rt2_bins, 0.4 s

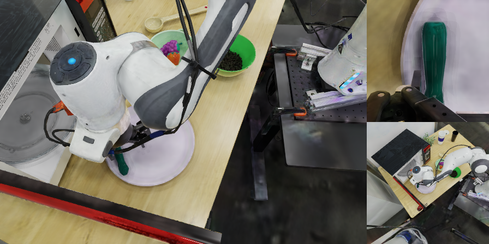R 629 335 33, 0 -1 -100, -88 -48 1, 80. Camera 464 547 637, 4 -45 -89, -100 -8 0

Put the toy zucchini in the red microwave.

0 128 128 120 128 128 128 23
